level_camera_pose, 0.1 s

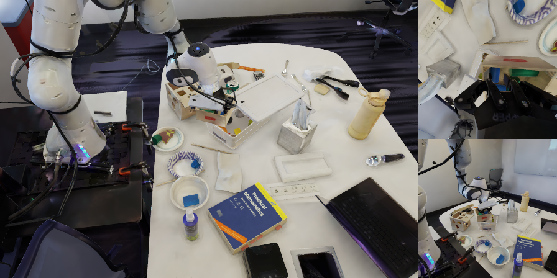R 53 895 875, 26 96 11, -90 20 38, 37. Camera 1087, 0 78 63, 100 0 0
R513724469526596511410520538037

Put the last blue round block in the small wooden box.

R514724469526596511410520538078
